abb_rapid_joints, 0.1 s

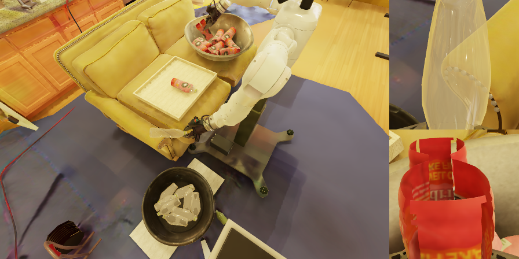R joints -41 -31 48 -79 40 48 39, 589 -289 382, 53 39 -75, 57 -82 -2, 33. L joints 74 20 1 -120 -111 -43 17, 263 543 272, 69 36 -62, 52 -85 8, 28. Camera -50 938 1127, 28 -44 -85, -86 -50 -2
T_ROB_R: MoveAbsJ [-41.5,-31.2,47.8,-78.8,39.7,48.3,39.0], vmax, fine, tool0;
T_ROB_R: g_MoveTo 32.9;
T_ROB_L: MoveAbsJ [73.7,20.3,1.2,-120.2,-110.8,-43.0,17.3], vmax, fine, tool0;
T_ROB_L: g_MoveTo 28.2;

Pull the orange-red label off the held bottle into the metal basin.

T_ROB_R: MoveAbsJ [-33.8,-33.7,39.9,-73.2,29.6,48.3,44.1], vmax, fine, tool0;
T_ROB_R: g_MoveTo 22.6;
T_ROB_L: MoveAbsJ [71.2,18.6,0.1,-118.2,-119.3,-40.8,20.2], vmax, fine, tool0;
T_ROB_L: g_MoveTo 18.2;
